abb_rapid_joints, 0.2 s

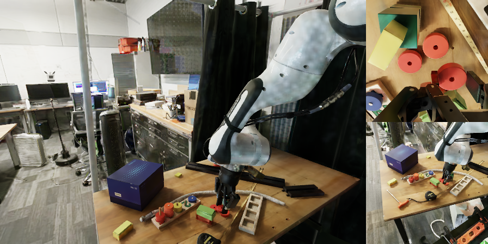R joints -10 15 3 -142 29 159 -98, 486 -51 55, 10 16 -98, -90 44 -2, 35. Camera 136 456 551, 71 -65 -26, -68 -73 -3
MoveAbsJ [-10.3,15.4,3.3,-141.7,28.7,159.3,-98.1], vmax, fine, tool0;
g_MoveTo 35.5;

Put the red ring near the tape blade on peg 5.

MoveAbsJ [-8.5,7.2,2.3,-140.9,21.8,149.7,-91.4], vmax, fine, tool0;
g_MoveTo 21.1;
